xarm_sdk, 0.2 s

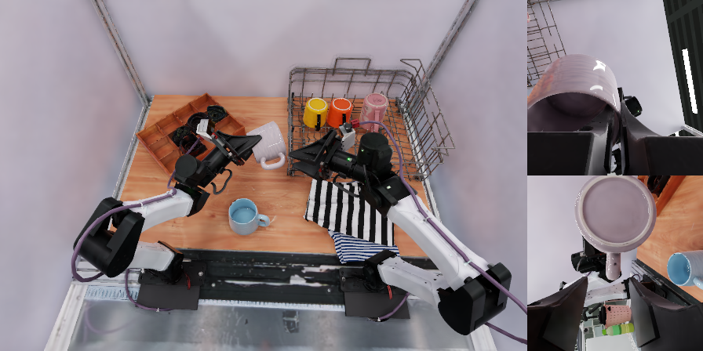R 232 -53 310, 52 83 -18, 6 -25 -97, 48. L 283 52 328, 63 -69 36, -27 25 93, 6. Camera -199 11 928, 52 3 -85, 4 -100 -1
right.set_servo_cartesian([232.0, -53.0, 310.3, -100.6, -10.3, -30.1])
right.set_gripper_position(474)
left.set_servo_cartesian([283.1, 51.8, 327.9, 68.8, -1.7, 42.9])
left.set_gripper_position(60)

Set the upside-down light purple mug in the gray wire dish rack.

right.set_servo_cartesian([233.9, -44.9, 305.3, -100.9, -9.8, -30.1])
right.set_gripper_position(473)
left.set_gripper_position(0)
